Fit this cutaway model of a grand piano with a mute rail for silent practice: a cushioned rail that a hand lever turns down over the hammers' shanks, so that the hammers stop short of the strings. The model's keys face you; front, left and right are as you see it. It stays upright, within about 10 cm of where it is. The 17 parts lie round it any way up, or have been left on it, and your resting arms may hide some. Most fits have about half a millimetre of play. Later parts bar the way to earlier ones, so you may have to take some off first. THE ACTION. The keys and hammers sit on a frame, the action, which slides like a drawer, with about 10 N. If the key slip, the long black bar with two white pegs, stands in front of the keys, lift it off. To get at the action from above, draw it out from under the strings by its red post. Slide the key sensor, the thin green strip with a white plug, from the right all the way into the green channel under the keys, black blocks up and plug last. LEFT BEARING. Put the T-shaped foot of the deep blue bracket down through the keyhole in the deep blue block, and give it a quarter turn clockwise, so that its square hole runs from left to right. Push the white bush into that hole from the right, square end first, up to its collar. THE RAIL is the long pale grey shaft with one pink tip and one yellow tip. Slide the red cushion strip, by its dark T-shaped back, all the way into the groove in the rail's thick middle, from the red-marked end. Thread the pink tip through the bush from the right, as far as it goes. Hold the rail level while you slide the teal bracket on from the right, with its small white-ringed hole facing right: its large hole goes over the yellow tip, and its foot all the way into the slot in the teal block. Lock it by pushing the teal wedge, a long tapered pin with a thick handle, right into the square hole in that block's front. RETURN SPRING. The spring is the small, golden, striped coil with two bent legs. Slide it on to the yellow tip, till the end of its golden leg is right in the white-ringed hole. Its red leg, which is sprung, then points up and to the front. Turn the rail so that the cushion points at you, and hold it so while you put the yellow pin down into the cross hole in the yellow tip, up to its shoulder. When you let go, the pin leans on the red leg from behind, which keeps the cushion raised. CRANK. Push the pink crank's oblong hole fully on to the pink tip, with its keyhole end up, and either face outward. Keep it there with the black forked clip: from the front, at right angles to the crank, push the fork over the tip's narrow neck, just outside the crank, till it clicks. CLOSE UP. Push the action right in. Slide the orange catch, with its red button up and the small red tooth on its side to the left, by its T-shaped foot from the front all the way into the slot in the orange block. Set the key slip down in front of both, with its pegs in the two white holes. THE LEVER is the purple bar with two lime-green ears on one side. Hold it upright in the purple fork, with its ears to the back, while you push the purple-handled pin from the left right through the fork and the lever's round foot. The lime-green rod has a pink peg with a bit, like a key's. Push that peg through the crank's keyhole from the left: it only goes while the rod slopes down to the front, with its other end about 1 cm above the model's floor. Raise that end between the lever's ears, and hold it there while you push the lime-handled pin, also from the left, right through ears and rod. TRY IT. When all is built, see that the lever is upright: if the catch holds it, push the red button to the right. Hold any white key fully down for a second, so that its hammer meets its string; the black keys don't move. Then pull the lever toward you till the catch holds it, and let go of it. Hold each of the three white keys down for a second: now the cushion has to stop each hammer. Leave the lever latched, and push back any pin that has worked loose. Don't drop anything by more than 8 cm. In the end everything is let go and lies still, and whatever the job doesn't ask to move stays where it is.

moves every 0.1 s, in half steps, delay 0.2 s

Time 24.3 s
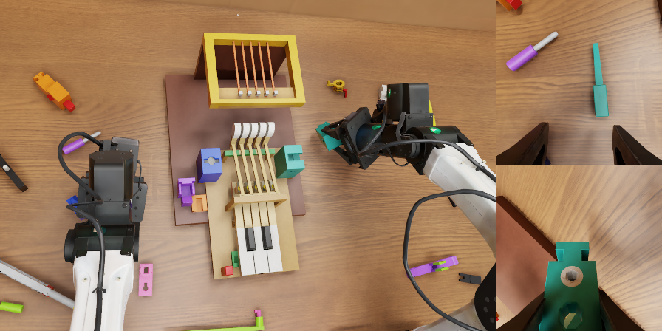C569 R590698327463585536558552438035 L486697298491586551599513495047

R556496520563460436490 L461478474449578523500
R558498518561464432490 L463480468448580515500
R559514508558468428490 L465478466451584503500
R562526500554472423490 L468480464452584495500
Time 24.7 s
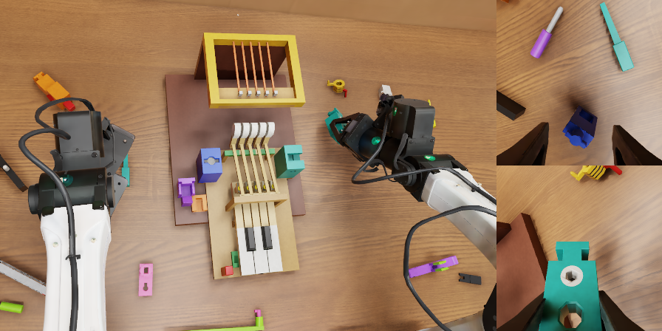C569 R596699332472575560582551473035 L477690294491597524590518460047

R564540481550478421490 L480510476469568493500
R566554467549484419490 L493538489483550492500
R554576463527492434490 L503548492491532493500
R544590464505498452490 L507548489493518493500
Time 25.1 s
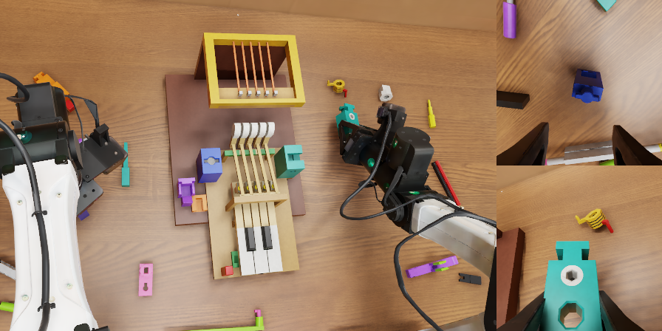C569 R602700333483554582597526503035 L471689289497600502571504429047

R530566479499502470490 L512538481493512493500
R523542492500504482490 L512524481492508495500
R517526496499506488490 L512516483494506495500
R515516495499506492490 L510514485494504495500
